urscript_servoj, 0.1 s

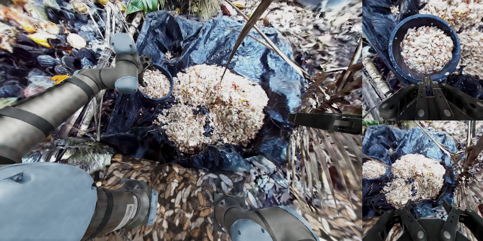R joints -72 -52 -111 -77 82 17, 370 -340 534, 50 1 -87, -2 -100 -3, 88. L joints -81 -106 -98 -49 104 51, 652 312 299, 24 28 -93, -60 -71 -37, 12. Camera 228 -40 803, 36 11 -93, 13 -99 -7
servoj([-1.2640, -0.9153, -1.9418, -1.3507, 1.4355, 0.2915]) # right
rq_move(0) # right
servoj([-1.4145, -1.8541, -1.7088, -0.8492, 1.8163, 0.8861]) # left
rq_move(219) # left

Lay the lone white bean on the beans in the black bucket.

servoj([-1.4283, -2.1112, -1.4538, -0.8541, 1.8205, 0.8720]) # left
rq_move(255) # left
